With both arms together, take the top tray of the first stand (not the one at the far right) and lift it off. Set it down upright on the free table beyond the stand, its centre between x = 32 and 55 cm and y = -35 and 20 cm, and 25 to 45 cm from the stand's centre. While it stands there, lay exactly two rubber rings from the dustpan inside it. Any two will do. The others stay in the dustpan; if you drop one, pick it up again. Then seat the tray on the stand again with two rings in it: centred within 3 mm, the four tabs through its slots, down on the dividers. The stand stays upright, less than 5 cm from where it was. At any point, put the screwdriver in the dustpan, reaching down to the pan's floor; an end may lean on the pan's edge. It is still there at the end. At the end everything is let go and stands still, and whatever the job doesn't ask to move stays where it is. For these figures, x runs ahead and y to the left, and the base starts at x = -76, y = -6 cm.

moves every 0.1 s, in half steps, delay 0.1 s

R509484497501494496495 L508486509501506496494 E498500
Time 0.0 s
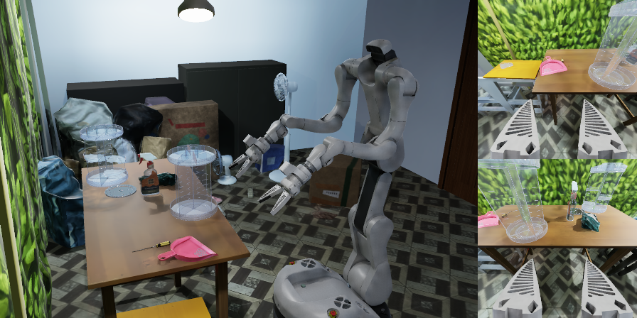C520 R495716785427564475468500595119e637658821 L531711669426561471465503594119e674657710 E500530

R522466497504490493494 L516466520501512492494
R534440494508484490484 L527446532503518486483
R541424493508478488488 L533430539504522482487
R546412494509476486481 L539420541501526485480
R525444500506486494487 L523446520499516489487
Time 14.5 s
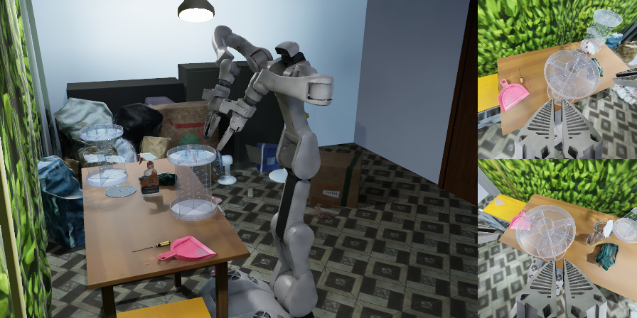C520 R464653752468591473435500576018e479553856 L480653702449585510506492600018e575563630 E500530

B521496501
B521495502
B521495502
B522495502
B522495502
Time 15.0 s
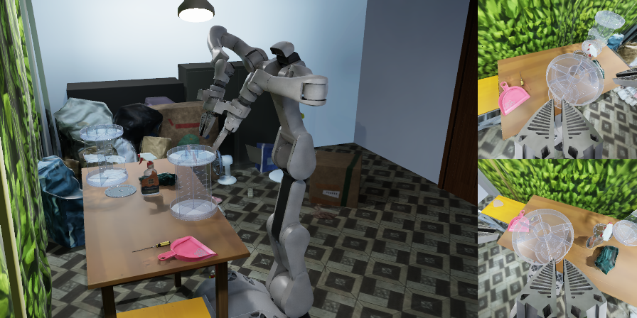C520 R457653749468591473434500576018e472553853 L474653701449585509506492600018e569563629 E500530

B522496501
B522496501
B521496502
B521496502
B521495502
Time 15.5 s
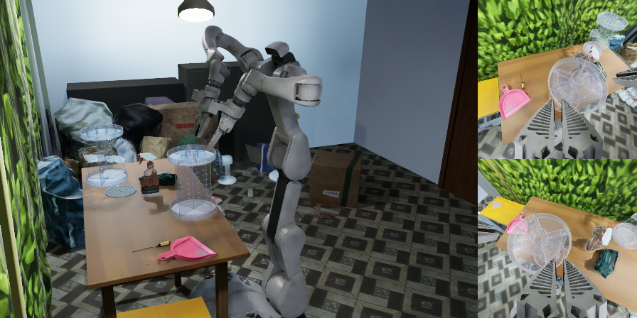C520 R452653748468591473434500575018e466553852 L469653699449585509505492600018e564563627 E500530

B521495502
B522495501
B522495501
B522496501
B522496502
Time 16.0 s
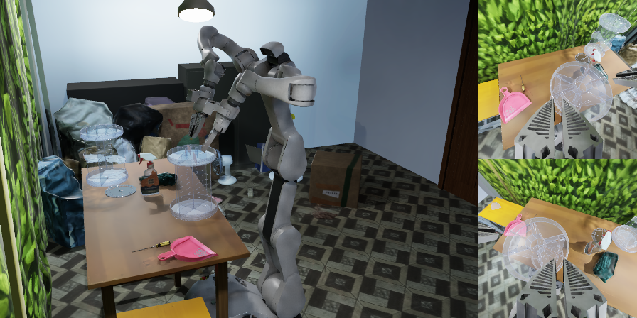C520 R446653746468591472434500575018e460553850 L463653697449585509505492600018e559563626 E500530

B521496502
B521496502
B521495502
B521495502
B522495501
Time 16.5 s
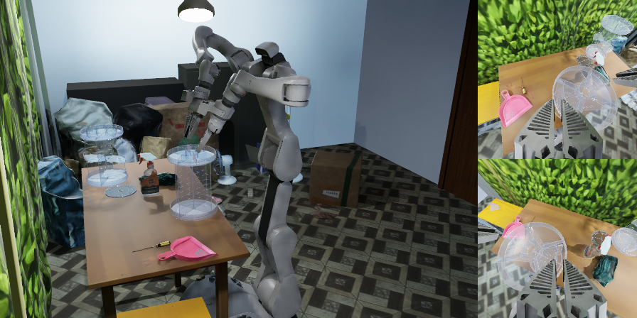C520 R440653744469591472434500575018e454553848 L457653695449585509504492600018e553563624 E500530

B522495501
B522496502
B522496502
B516496501
B511497501
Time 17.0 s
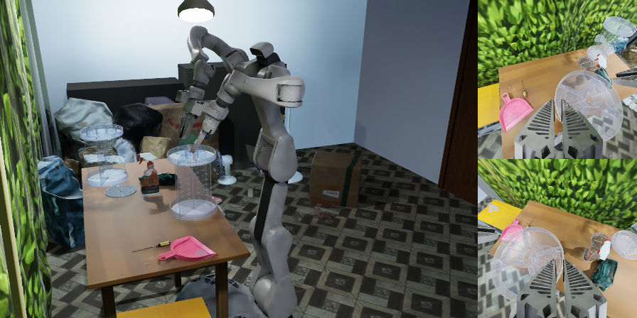C520 R434653742469591472433500575018e447553846 L451653693449585509504492600018e548563623 E500530

B507497500
hold
hold
hold
hold
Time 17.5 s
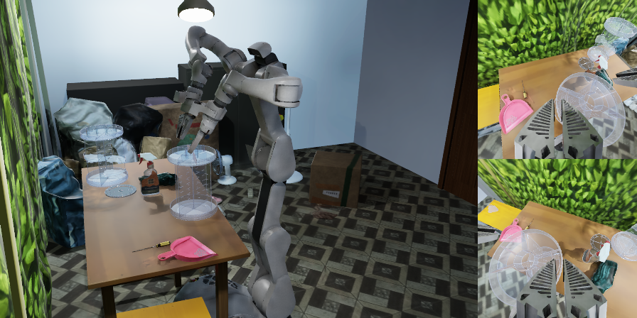C520 R432653741469591472433500575018e445552845 L449653692449585509504492600018e545563622 E500530

hold
R491514500501502498500 L488514501
R479528502 L478528501
R481540503501504498500e492480483 L483540504
R490540502e492470479 L493542506
R487528501 L498538505
R489514500 L500524504
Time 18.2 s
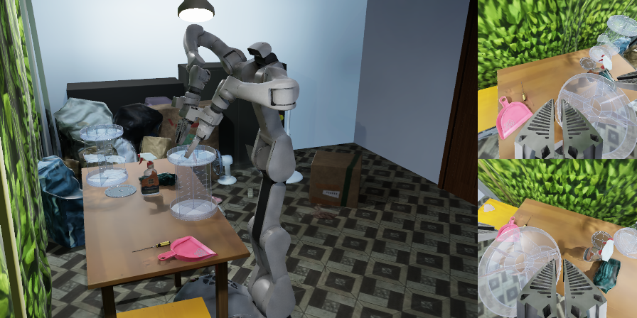C520 R429660741469591473435500576018e444550842 L445660692448585508504493600018e540565621 E500530

R497516501e496480485 L503520503e491492500
R498518499e495476481 L501520503e491490500
R494514499 L487502499
R496512498 L492506499
R500514500 L499510502
